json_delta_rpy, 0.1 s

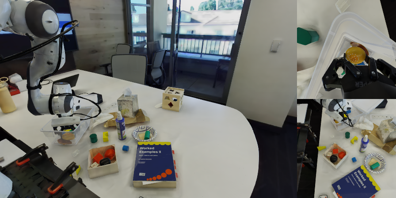R 407 259 21, -9 8 -99, -78 61 12, 70. Camera 9 -546 638, 77 46 -44, 51 -86 -2

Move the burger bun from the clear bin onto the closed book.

{"arm": {"position": {"x": 0.2, "y": -0.1, "z": 14.3}, "grip": 0.35}}
